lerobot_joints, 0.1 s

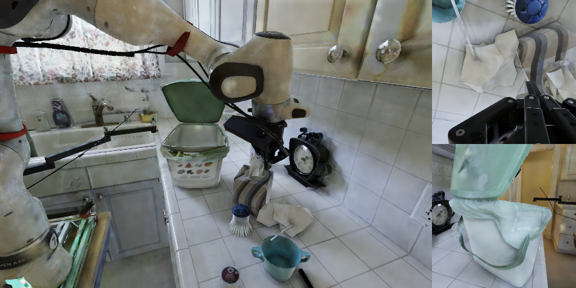R joints 12 11 -19 -111 19 129 -39, 637 -37 222, 18 17 -97, -36 93 9, 0. Camera 333 -498 520, 28 88 -40, 95 -30 0
{"j1.pos": 11.8, "j2.pos": 10.7, "j3.pos": -19.4, "j4.pos": -110.8, "j5.pos": 18.9, "j6.pos": 129.4, "j7.pos": -38.9, "grip.pos": 0}

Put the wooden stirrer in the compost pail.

{"j1.pos": 10.9, "j2.pos": 12.1, "j3.pos": -20.1, "j4.pos": -111.7, "j5.pos": 19.3, "j6.pos": 131.5, "j7.pos": -42.7, "grip.pos": 34}
